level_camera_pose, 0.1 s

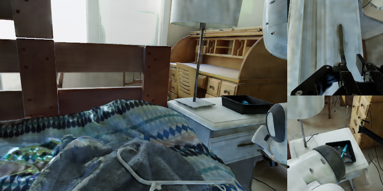R 489 381 716, 20 43 88, 19 86 -47, 24. Camera 359, 1 25 97, 100 -4 0
R622595429520543588519586453024

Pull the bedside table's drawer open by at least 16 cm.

R622596434520543588519586453024
